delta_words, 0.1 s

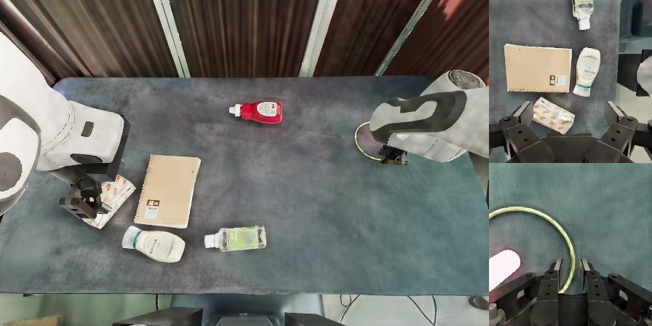R 429 720 363, 0 100 1, -4 1 -100, 22. L -246 453 169, 1 100 -2, -4 -2 -100, 85. Camera 749, 0 90 43, 100 0 0

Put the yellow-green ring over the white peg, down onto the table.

R up 58 near 5 tipaway 0 close 1
